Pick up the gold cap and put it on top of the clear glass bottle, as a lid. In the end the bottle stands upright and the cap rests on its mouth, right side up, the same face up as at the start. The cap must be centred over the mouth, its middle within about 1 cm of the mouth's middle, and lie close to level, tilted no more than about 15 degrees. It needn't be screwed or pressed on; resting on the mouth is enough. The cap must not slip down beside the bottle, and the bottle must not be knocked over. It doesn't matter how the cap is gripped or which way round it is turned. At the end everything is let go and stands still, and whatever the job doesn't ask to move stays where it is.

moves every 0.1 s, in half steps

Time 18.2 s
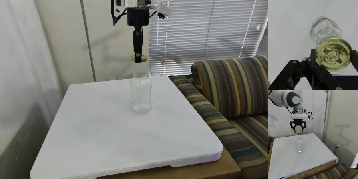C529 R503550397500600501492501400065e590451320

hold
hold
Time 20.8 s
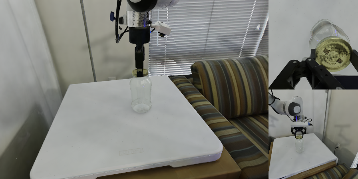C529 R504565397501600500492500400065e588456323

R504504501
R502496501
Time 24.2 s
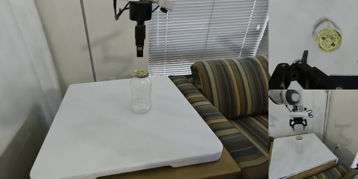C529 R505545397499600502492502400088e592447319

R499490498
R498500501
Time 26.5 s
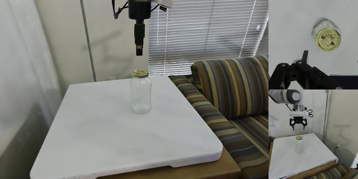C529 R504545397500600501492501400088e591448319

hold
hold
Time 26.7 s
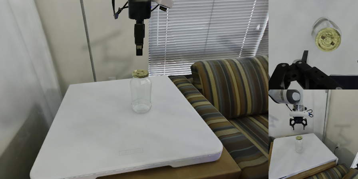C529 R504545397500600501492501400088e591448319

hold
hold
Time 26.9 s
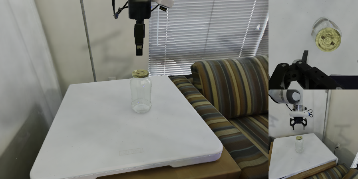C529 R504545397500600501492501400088e591448319

done
